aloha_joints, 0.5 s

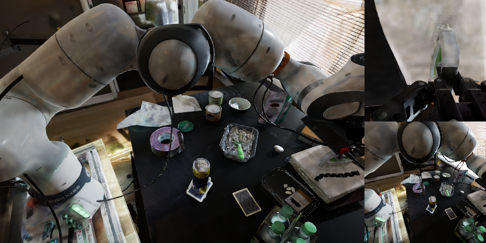R joints -13 61 -16 -62 17 140 -7, 784 -340 163, 29 -16 -94, 38 92 -4, 16. Camera 155 -401 647, 37 66 -66, 86 -52 -3
[-0.226, 1.058, -0.284, -1.081, 0.302, 2.442, -0.117, 0.18]

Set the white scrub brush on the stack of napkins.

[-0.258, 1.111, -0.254, -1.028, 0.331, 2.454, -0.122, 0.00]
